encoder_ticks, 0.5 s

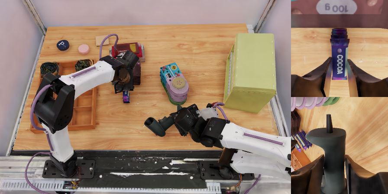R joints 58 56 26 -25 31 108, 186 -114 83, 70 16 -70, -58 -44 -68, 35. L joints -35 107 77 -41 -14 -34, 333 95 66, 41 1 -91, 2 -100 0, 25. Camera -187 -27 936, 48 3 -88, 1 -100 -3
2713,2683,2346,1765,2404,3271,35,1644,3260,2925,1586,1884,1662,25

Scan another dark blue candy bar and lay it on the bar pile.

2713,2683,2346,1765,2404,3271,0,1645,3262,2917,1598,1883,1661,14
